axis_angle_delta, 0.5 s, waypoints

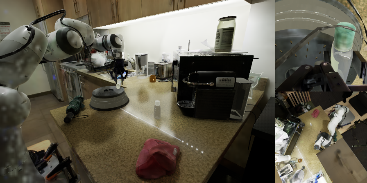R 617 263 106, -27 -28 -92, 73 -68 -1, 36. Camera 90 -526 379, 62 70 -34, 74 -67 -4

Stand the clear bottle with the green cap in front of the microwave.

position: -0.1 0.1 -0.1; rotation: 0.17 -0.51 0.84 1.5; gripper: 0.0
